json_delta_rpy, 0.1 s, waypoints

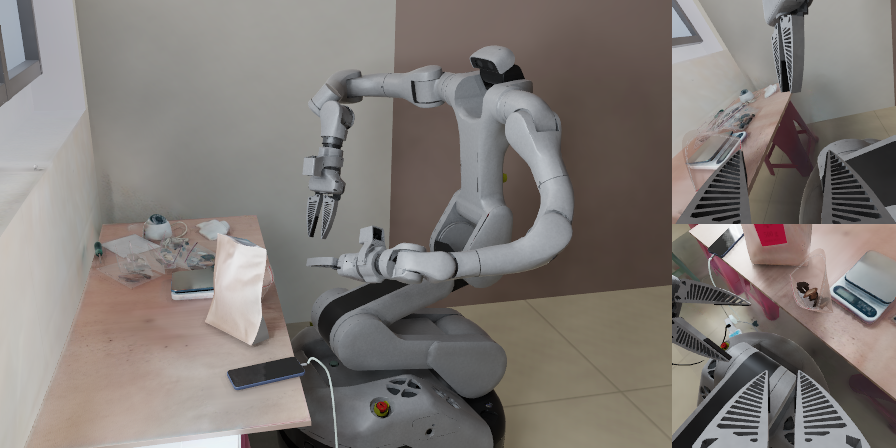R 193 -95 137, 29 29 -91, 55 -83 -9, 34. L 216 37 89, 24 -90 -36, -90 -7 -42, 104. Base. Camera 836 1626 834, -35 -87 -34, -93 38 0

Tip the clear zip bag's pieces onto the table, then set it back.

{"right": {"position": {"x": 0.3, "y": -0.3, "z": 0.6}, "rotation": {"roll": 0.0, "pitch": -0.3, "yaw": 0.0}, "grip": 0.30}, "left": {"position": {"x": -0.3, "y": 0.2, "z": -0.4}, "rotation": {"roll": 0.2, "pitch": 0.2, "yaw": 0.0}, "grip": 0.88}, "base": {"forward": 5.0, "left": 0.7, "turn_left": 0.0}}
